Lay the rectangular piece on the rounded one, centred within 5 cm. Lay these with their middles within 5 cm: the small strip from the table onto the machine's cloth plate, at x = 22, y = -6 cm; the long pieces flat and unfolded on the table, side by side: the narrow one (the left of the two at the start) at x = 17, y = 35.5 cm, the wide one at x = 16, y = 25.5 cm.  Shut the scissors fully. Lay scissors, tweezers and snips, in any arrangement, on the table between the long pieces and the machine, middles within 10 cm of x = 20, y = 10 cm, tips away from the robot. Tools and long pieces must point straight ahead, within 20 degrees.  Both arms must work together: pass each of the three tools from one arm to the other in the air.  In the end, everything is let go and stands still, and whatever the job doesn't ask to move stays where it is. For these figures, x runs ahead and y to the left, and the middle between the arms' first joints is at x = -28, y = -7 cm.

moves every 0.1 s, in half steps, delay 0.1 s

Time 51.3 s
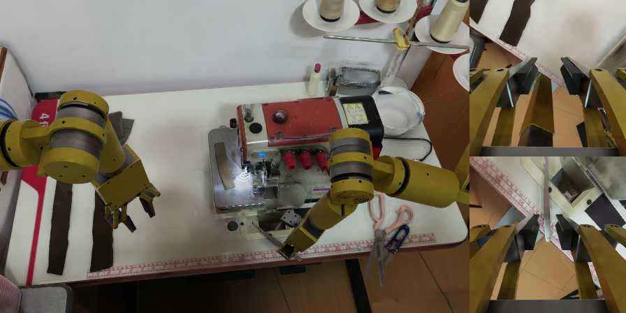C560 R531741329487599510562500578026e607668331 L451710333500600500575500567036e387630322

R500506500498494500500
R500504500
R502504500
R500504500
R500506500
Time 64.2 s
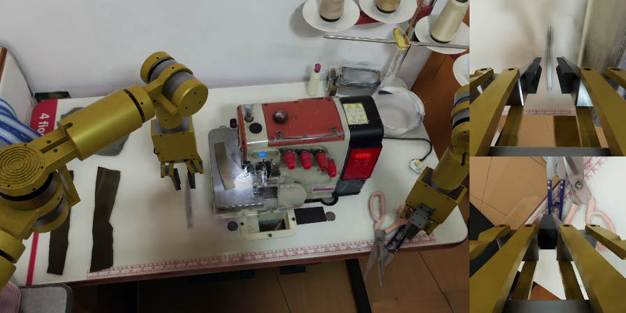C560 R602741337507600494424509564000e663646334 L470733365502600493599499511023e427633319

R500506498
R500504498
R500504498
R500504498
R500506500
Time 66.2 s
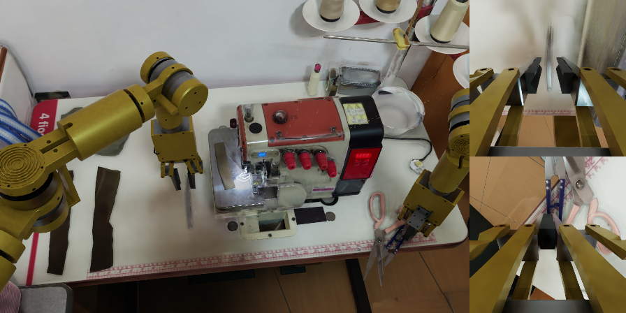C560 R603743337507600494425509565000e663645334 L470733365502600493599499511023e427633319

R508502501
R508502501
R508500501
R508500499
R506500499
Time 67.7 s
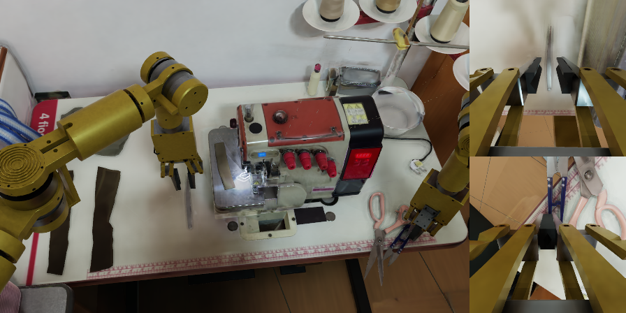C560 R606744337506600494425509565000e666642332 L470733365502600493599499511023e427633319

R506500501
R504500500
hold
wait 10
R504500502
R508500505
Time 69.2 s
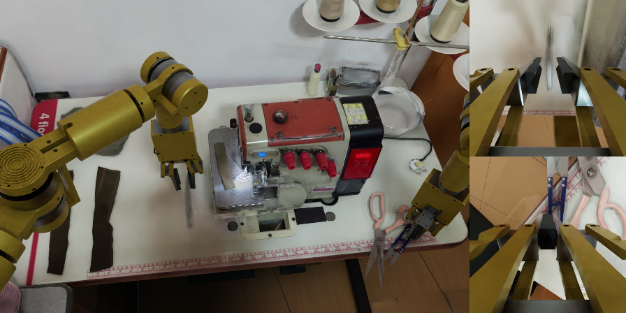C560 R607744337506600494424509565000e667642332 L470733365502600493599499511023e427633319

R509500507
R511500507
R511500507
R509498507
R506498503
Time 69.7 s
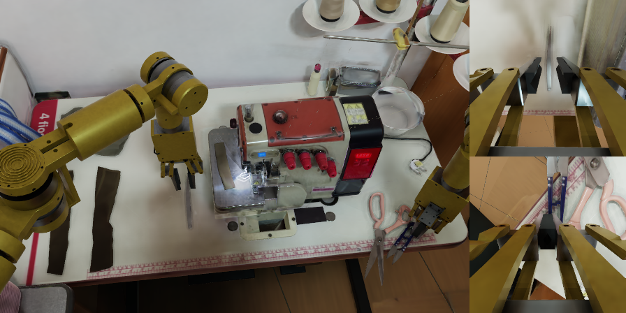C560 R609744339506600494424509565000e668641331 L470733365502600493599499511023e427633319

R506500503
R506500505
R506500505
R506500505
R506500503e504486500
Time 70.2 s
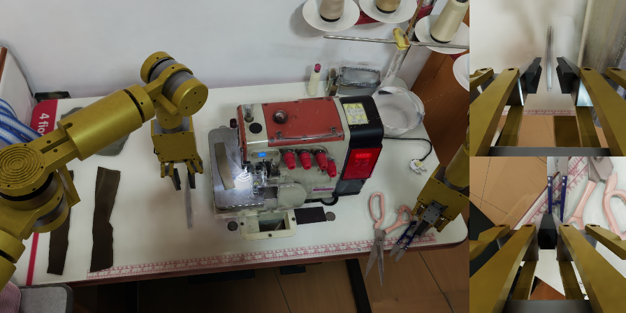C560 R610744340507600494424509565000e669640331 L470733365502600493599499511023e427633319

R506500503e504486500
R506498505
R506498503
R504498502
R504500502
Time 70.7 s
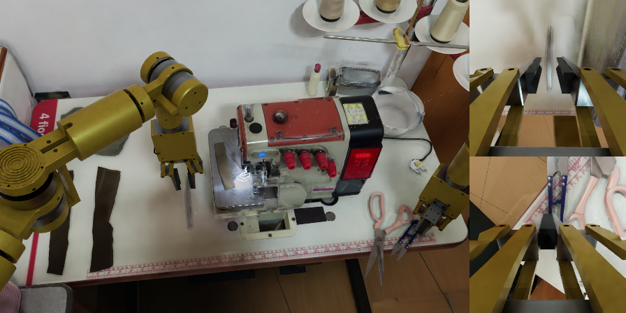C560 R612743340507600494425509565000e670639331 L470733365502600493599499511023e427633319

R504500502
R504500502
R506500505
R506500505
R504500502
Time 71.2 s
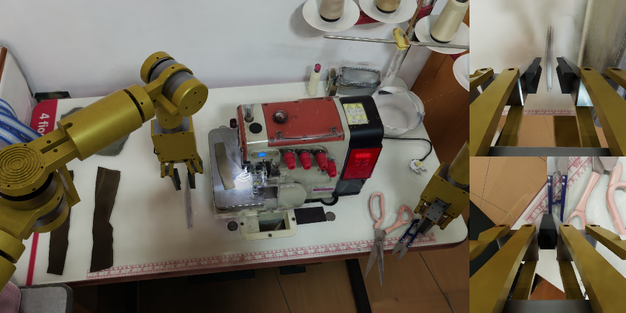C560 R613743341507600494425509565000e671638331 L470733365502600493599499511023e427633319

R504498502
hold
hold
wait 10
R496480500500500500540
R492458501500500500540
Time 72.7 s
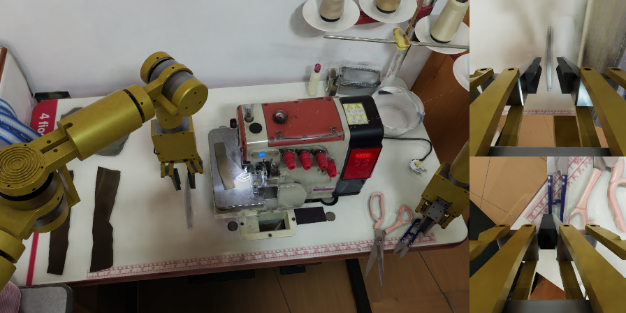C560 R613742341507600494424510565008e671638330 L470733365502600493599499511023e427633319

R455476503494498513540
R421498503491496525526
R419512501491496523512
R418516499490496521505
R432516497493498511500
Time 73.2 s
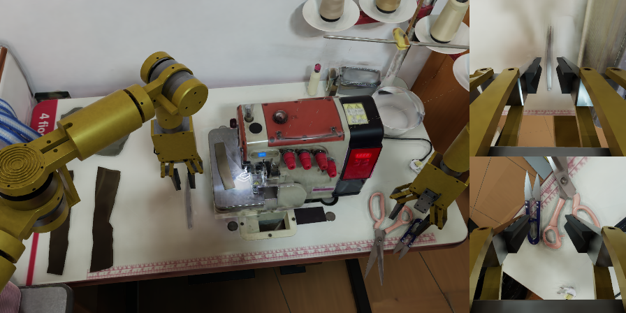C560 R596740342490599487422500562052e669639332 L470733365502600493599499511023e427633319

R450516499
R470508499
R488502497
hold
hold
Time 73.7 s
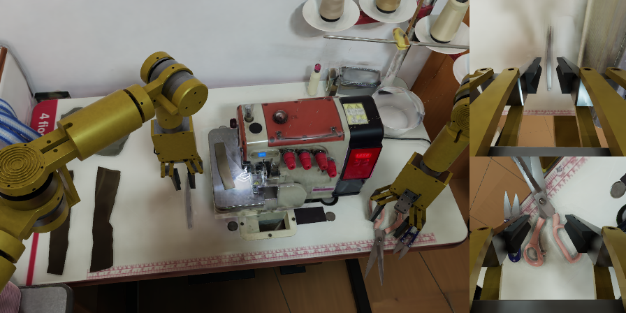C560 R589742342489598486421500562052e663642334 L470733365502600493599499511023e427633319

hold
R500502500500502500500
R500504500
R500506500500502498500
R498506498500504498500
R498504498
hold
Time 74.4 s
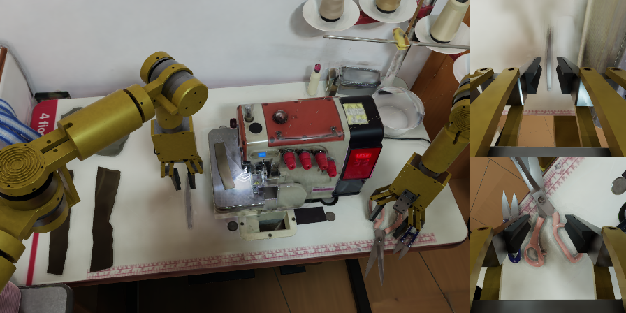C560 R589743342489598486423500564052e663643334 L470733365502600493599499511023e427633319

R500504500
R498506500
R500506500
R500504500
R500504500
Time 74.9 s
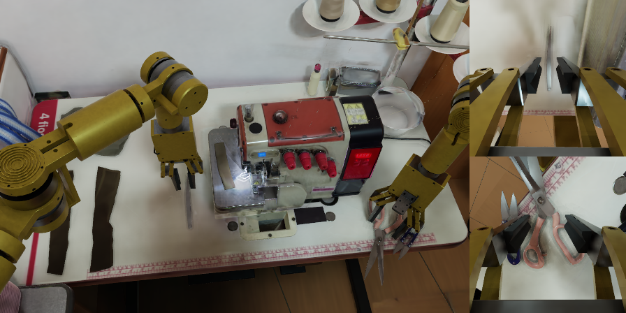C560 R589744342489598486423500564053e663643334 L470733365502600493599499511023e427633319

R500500500
hold
hold
hold
R500496500500500500460
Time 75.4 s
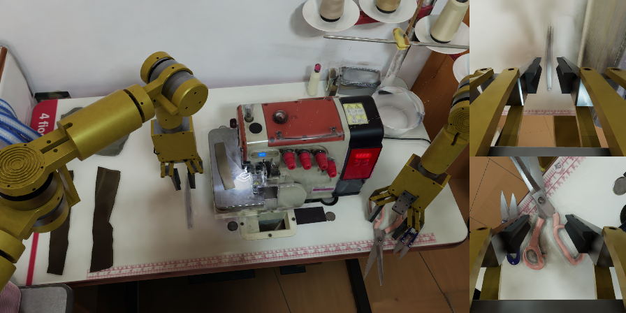C560 R589744342489598486423500564053e663643334 L470733365502600493599499511023e427633319

R500494500500500500460
R500494502500500500460
R502496498500502498478
R502496500
hold
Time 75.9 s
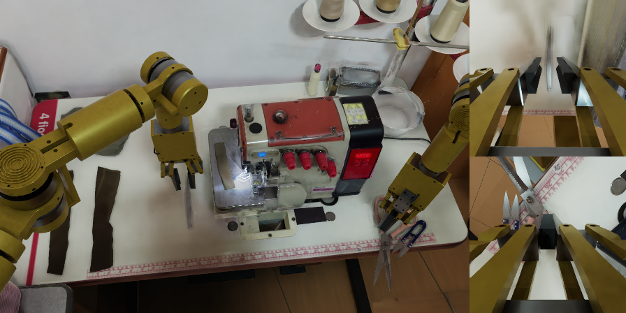C560 R589742342490599486423501564000e663643334 L470733365502600493599499511023e427633319

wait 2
R500502500
hold
R498502502
R496502504
R493500507
R489500513
R486500515
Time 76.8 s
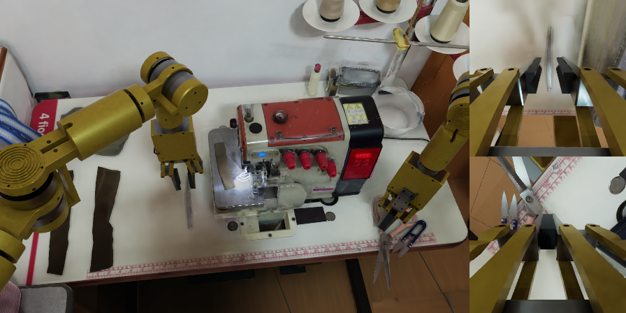C560 R588743344490599486423501564000e661643335 L470733365502600493599499511023e427633319

R486500517
R489500513
R491500509
R496502504
hold
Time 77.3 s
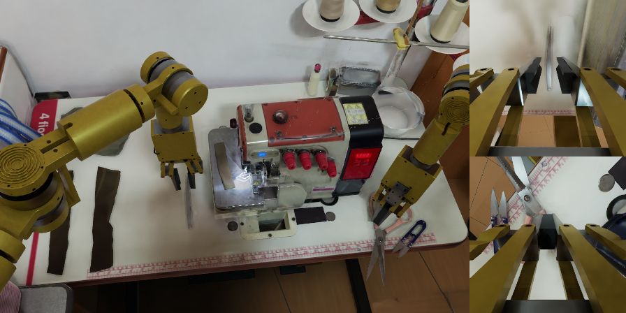C560 R586742346490599487423501564000e659643336 L470733365502600493599499511023e427633319

hold
hold
R504488496500496502520
R507476491500492502520
R511484487500484502540
R512498481500474502532
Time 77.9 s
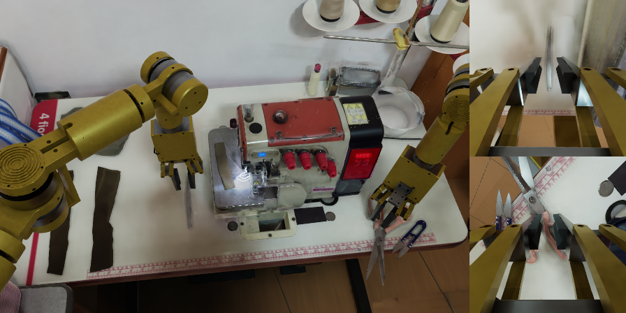C560 R587740344489598486418500558028e660643336 L470733365502600493599499511023e427633319

R508508481500476500521
R504512484500478500506
R501508492500488500500
R500504498
hold
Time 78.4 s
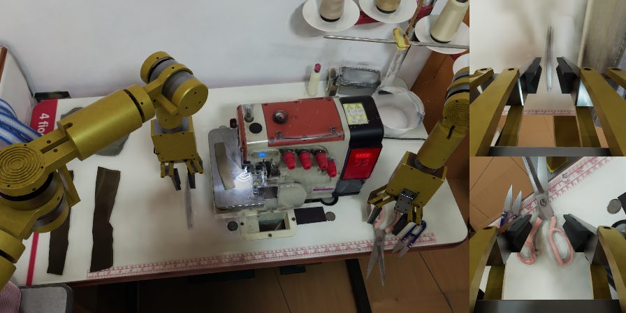C560 R588741342491598484411499545048e660643336 L470733365502600493599499511023e427633319

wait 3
R498500498
R498502496
R499502494
R501502494
R500502496500502500500
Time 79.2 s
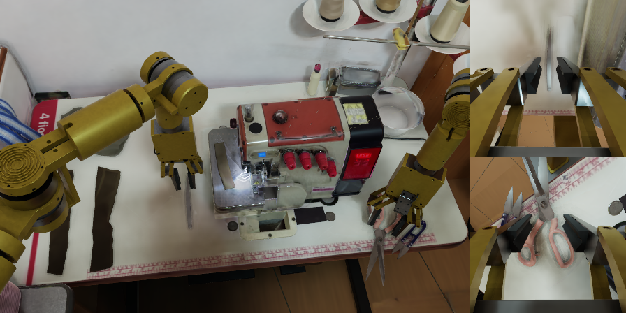C560 R588742341491598484411499545048e660643336 L470733365502600493599499511023e427633319

R498502496
R498502496
R498502496
hold
R500502498
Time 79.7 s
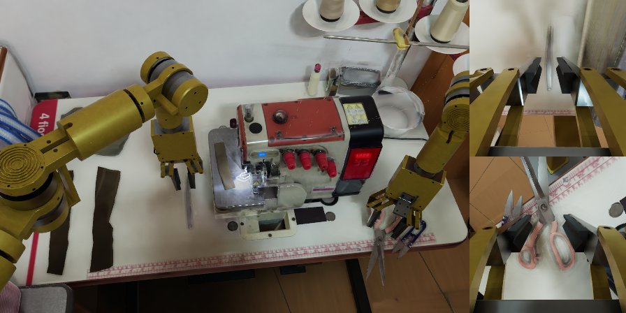C560 R588742340491598484411499546048e660643336 L470733365502600493599499511023e427633319

R500504498
R500506500
R500506500
R500504500
R500504500
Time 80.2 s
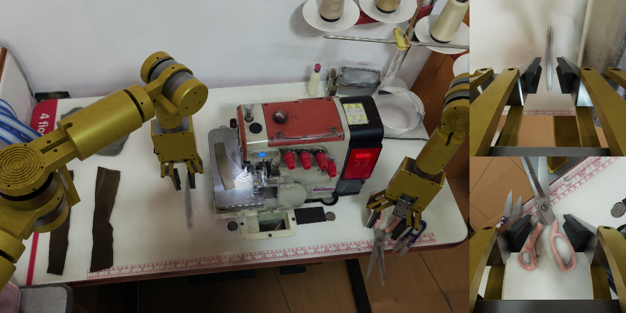C560 R588743340491598484411499546048e660644336 L470733365502600493599499511023e427633319

R500504500
R500504498
R500506500
R500506500
R500504498
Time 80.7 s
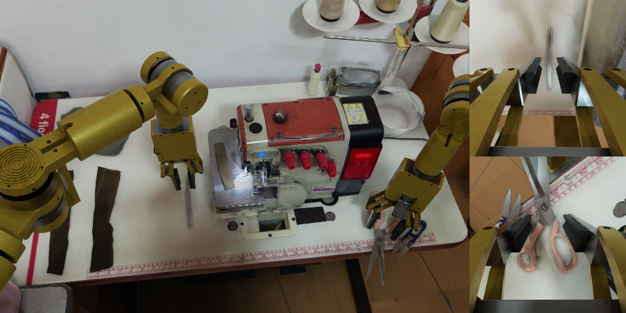C560 R588744340491598484411499546048e660644335 L470733365502600493599499511023e427633319

R500504498
hold
R500502500500502498460
R500500500500502498460
R498500500500500500464
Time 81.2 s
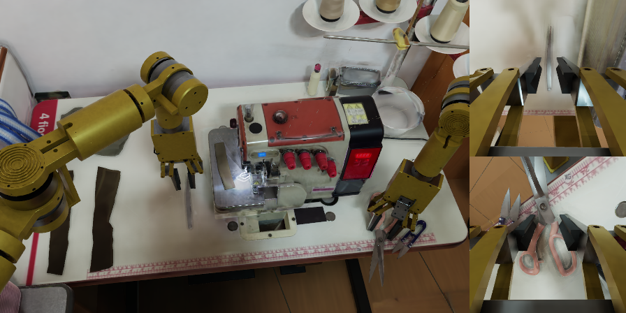C560 R588745340492598484412500547025e660644335 L470733365502600493599499511023e427633319

R500500500500500500476
R500500500500500500476
R500500500500500500476
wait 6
R502476500
R502450498
R493430493502506500490
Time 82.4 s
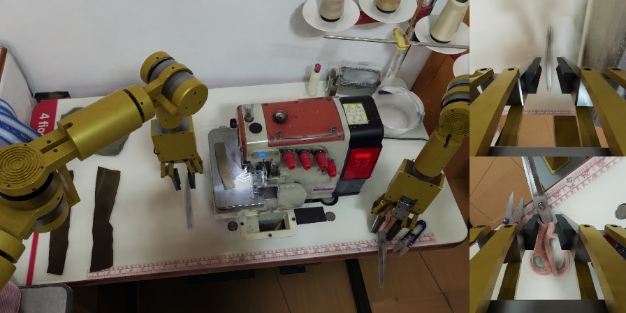C560 R588741339492598484411501546025e659643337 L470733365502600493599499511023e427633319

R485422488502512500490
R455422491504536498490
R426422494506560497490
R404428493506562497490
R396436493506562497490
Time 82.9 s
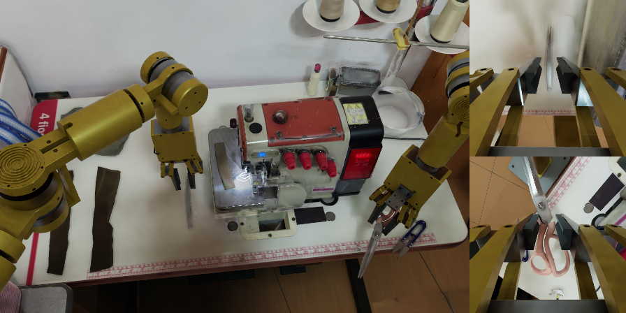C560 R576721336491599490440502580025e650637341 L470733365502600493599499511023e426632319

R382454489506562499490
R375470486506562501490e373512522
R371486482504562502490e366522509 L500490486500488500523
R368496475504562504490 L501478474500474500523
R370498476504562504490 L496464463500464500515e436472519
